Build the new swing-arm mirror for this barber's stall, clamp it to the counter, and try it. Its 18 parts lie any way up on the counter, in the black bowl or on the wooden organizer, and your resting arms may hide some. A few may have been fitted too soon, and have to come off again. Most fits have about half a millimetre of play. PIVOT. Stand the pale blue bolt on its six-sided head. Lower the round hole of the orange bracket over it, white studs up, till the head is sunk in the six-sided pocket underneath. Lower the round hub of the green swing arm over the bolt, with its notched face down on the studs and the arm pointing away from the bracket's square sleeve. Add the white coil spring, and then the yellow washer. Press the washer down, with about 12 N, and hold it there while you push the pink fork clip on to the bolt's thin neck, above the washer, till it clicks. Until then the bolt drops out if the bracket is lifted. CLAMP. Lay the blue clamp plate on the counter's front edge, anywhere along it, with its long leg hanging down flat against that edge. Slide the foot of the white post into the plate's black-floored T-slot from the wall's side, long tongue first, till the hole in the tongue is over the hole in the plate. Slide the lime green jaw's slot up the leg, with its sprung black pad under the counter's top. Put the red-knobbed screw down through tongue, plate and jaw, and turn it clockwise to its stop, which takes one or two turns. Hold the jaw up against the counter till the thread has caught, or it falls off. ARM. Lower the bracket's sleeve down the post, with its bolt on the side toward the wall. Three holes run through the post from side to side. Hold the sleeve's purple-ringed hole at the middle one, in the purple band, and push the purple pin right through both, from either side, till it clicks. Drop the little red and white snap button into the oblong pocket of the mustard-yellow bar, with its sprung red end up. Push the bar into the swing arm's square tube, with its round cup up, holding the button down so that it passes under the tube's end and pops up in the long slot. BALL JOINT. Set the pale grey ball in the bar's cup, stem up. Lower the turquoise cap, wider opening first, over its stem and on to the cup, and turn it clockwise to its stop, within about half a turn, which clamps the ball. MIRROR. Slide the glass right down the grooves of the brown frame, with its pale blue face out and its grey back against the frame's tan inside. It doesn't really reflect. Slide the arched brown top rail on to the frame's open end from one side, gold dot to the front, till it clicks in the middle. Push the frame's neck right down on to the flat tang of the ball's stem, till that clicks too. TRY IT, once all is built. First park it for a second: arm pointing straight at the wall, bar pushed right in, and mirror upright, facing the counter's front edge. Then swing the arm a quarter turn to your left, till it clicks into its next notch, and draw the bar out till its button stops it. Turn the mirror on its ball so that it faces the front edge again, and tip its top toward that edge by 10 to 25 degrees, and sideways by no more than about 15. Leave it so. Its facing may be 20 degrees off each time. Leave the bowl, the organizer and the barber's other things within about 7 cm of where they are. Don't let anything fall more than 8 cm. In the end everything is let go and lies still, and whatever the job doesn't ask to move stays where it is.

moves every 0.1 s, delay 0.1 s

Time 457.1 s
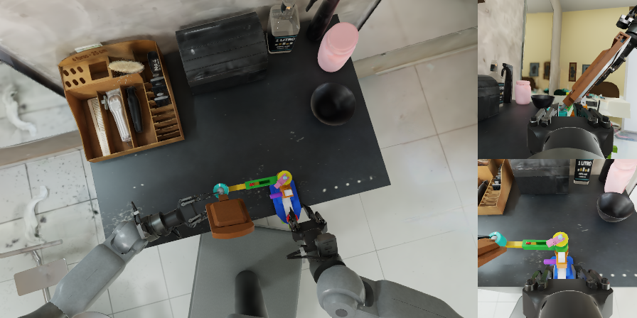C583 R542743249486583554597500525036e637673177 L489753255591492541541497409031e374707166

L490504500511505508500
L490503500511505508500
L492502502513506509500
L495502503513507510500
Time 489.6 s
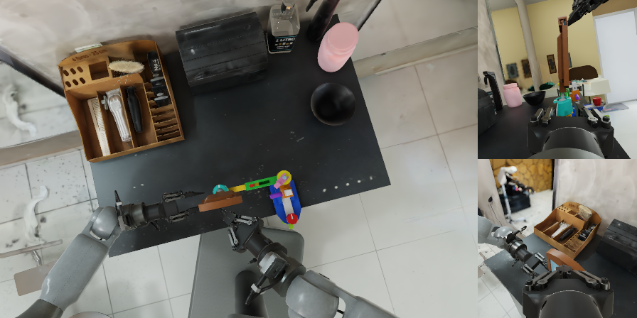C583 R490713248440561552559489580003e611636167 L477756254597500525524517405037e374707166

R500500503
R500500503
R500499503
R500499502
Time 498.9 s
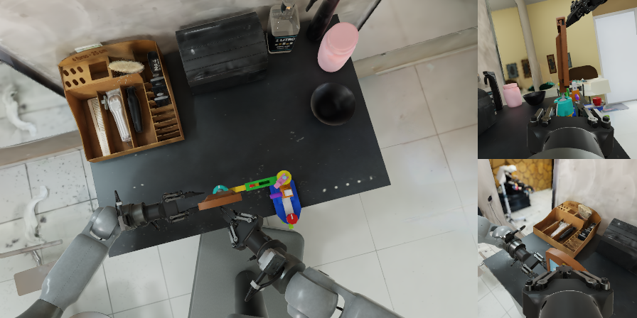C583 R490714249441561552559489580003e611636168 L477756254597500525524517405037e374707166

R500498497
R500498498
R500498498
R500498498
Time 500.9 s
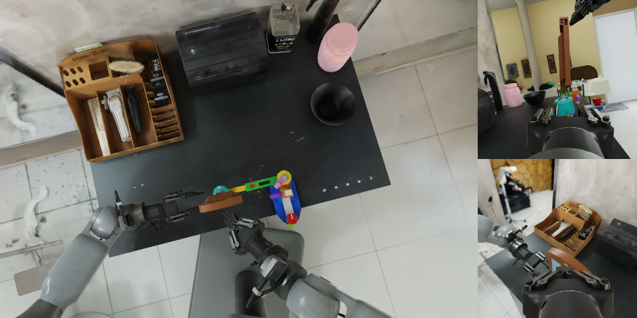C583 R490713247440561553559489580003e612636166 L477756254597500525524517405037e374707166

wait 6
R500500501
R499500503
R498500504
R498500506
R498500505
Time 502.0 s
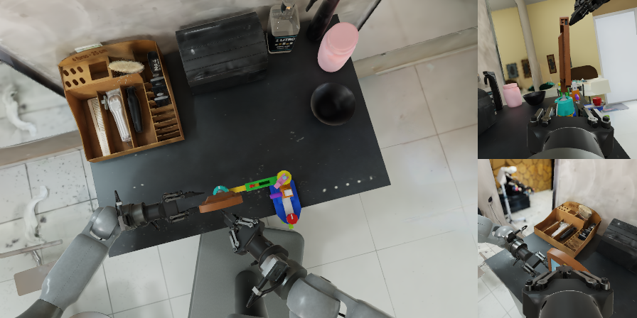C583 R490713247440561553560489580003e611636166 L477756254597500525524517405037e374707166

R499500505
R499500505
R499501505
R499501503
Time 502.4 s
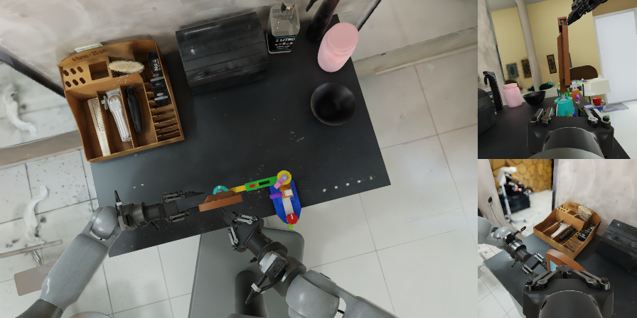C583 R490713249440561553560489580003e611636167 L477756254597500525524517405037e374707166

hold
R501501495
R503502489
R502502491
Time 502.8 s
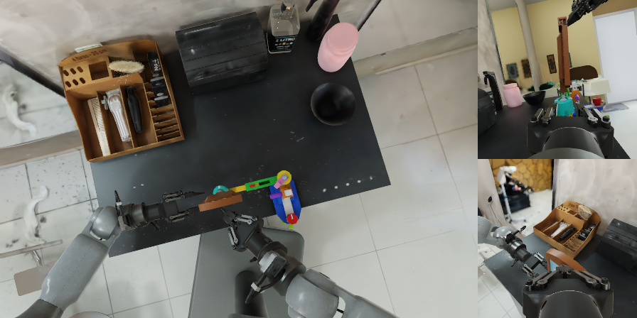C583 R490714247441561552559490580003e611636167 L477756254597500525524517405037e374707166

R500499497
hold
hold
hold
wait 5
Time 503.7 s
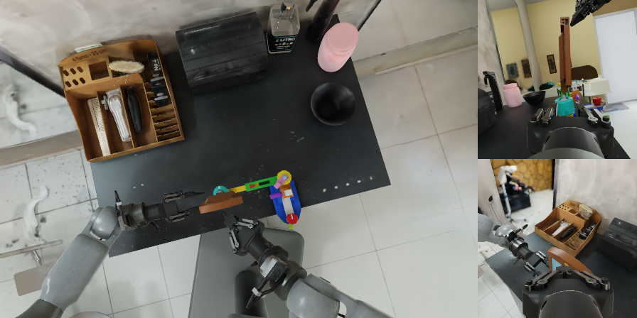C583 R490714246441561552559489580003e612636166 L477756254597500525524517405037e374707166

hold
hold
hold
hold
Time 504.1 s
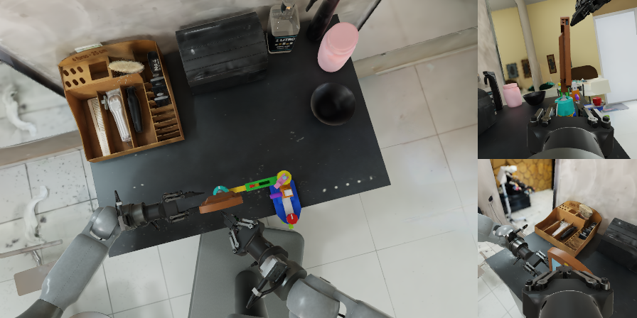C583 R490714246441561552559489580003e612636166 L477756254597500525524517405037e374707166

hold
hold
hold
hold
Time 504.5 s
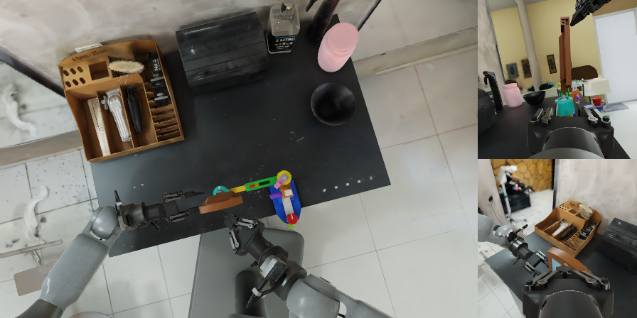C583 R490714246441561552559489580003e612636166 L477756254597500525524517405037e374707166

hold
hold
hold
hold
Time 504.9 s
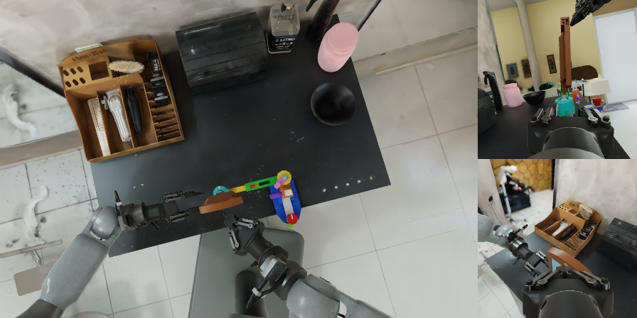C583 R490714246441561552559489580003e612636166 L477756254597500525524517405037e374707166

hold
hold
hold
hold
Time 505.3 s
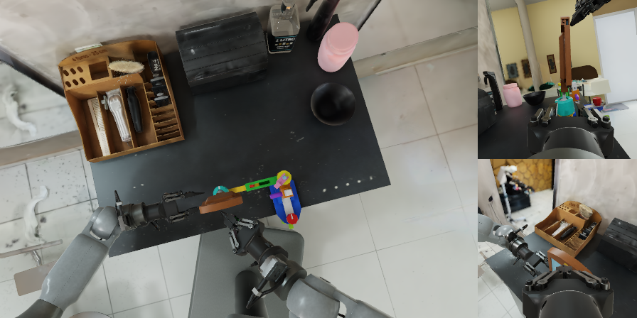C583 R490714246441561552559489580003e612636166 L477756254597500525524517405037e374707166

hold
hold
hold
hold
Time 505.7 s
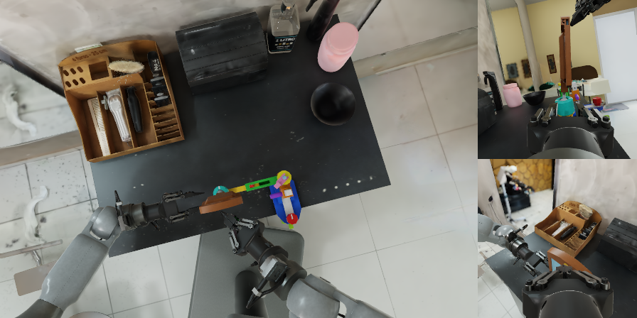C583 R490714246441561553560489580003e612636165 L477756254597500525524517405037e374707166

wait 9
R501501498
R501501496
R501501496
R501501496
R501501495
R501502495
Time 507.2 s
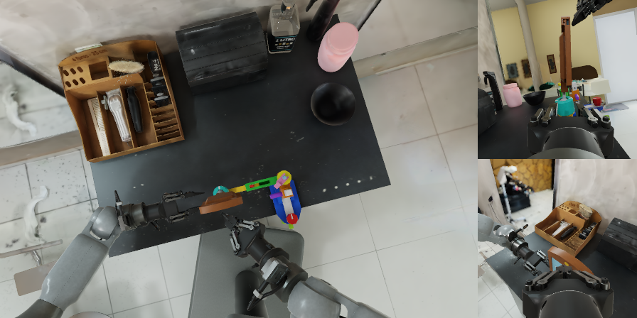C583 R491714245441561553560489580003e612636165 L477756254597500525524517405037e374707166

R500501497
hold
hold
hold
hold
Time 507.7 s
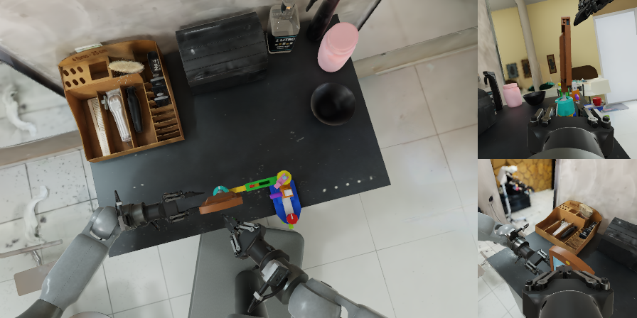C583 R491714244441561553560489580003e613636164 L477756254597500525524517405037e374707166

hold
hold
hold
hold
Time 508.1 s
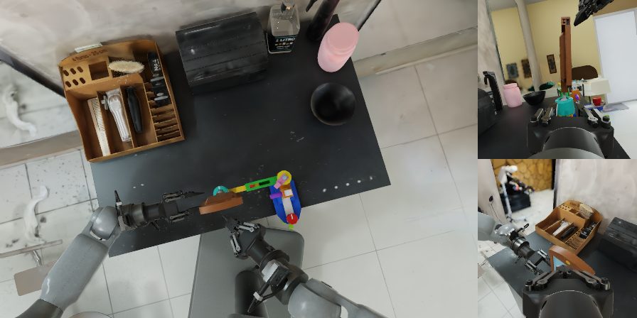C583 R491714244441561552559489580003e613636164 L477756254597500525524517405037e374707166

hold
hold
hold
hold
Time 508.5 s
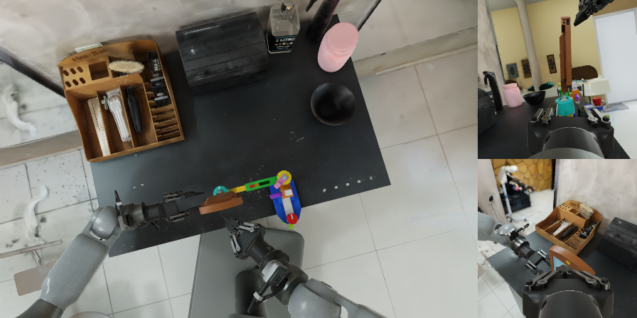C583 R491714244441561552559489580003e613636164 L477756254597500525524517405037e374707166

hold
hold
hold
hold
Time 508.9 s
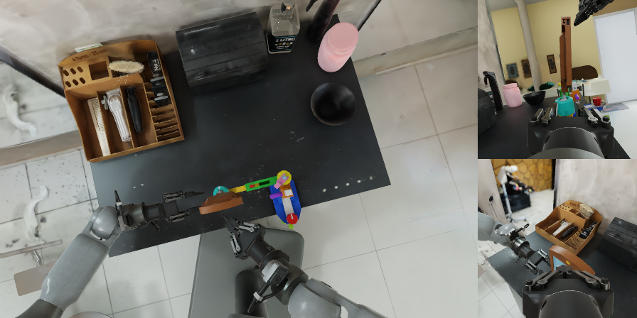C583 R491714244441561552559489580003e613636164 L477756254597500525524517405037e374707166

hold
hold
hold
hold
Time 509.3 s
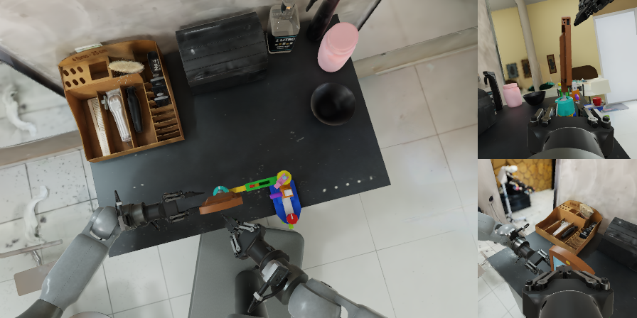C583 R491714244441561552559489580003e613636164 L477756254597500525524517405037e374707166

hold
hold
hold
hold
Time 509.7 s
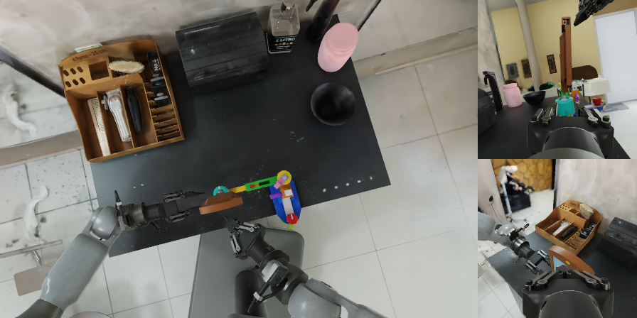C583 R491714244441561552559489580003e613636164 L477756254597500525524517405037e374707166

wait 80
L502498500502500500500
L504496499504499500500
L509491499
L513488499
L517488502
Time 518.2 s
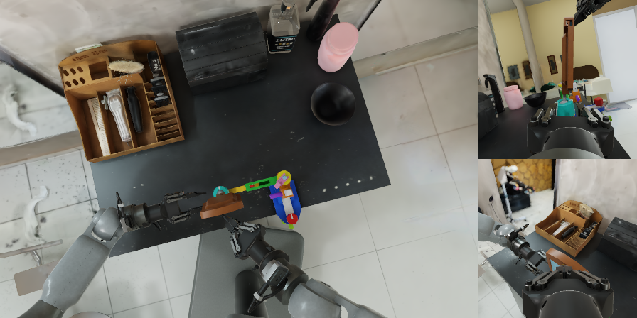C583 R491714244441561552559489580003e613636164 L480754254597500526525520405037e374707166

L519491502
L519494502
L518496502
L515498503
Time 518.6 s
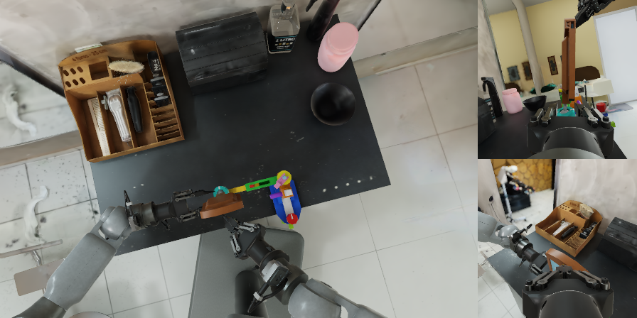C583 R491714244441561552559489580003e613636164 L487752256597499526526520405037e375706169

L513499502
L509499501
L507500500
L504500500
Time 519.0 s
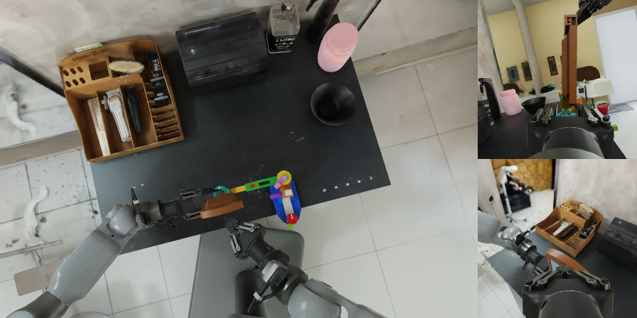C583 R491714244441561552559489580003e613636164 L491751257597499526525521405037e376706172

L502500499
hold
hold
L500500499500500500470
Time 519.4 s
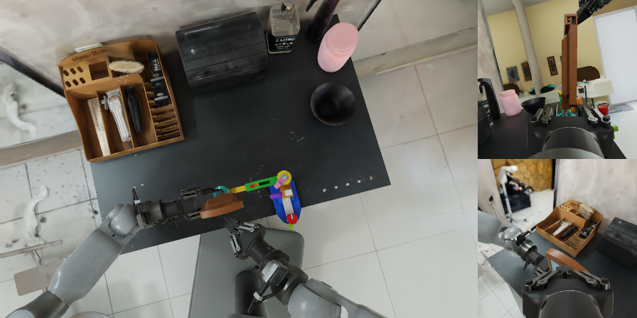C583 R491714244441561552559489580003e613636164 L491751257597499526525521405037e376706172

L500500499500500500470
L500500500500500500479
L500500500500500500490
L500500500500500500490
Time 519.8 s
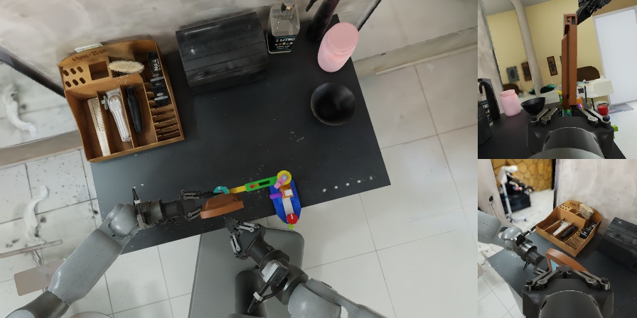C583 R491714244441561552559489580003e613636164 L491751256597499525525521405017e376706172

L500500500500500500490
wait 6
L500500501498499500490
L499500501496498499490
L499499502493496498490
L499500503491494498490
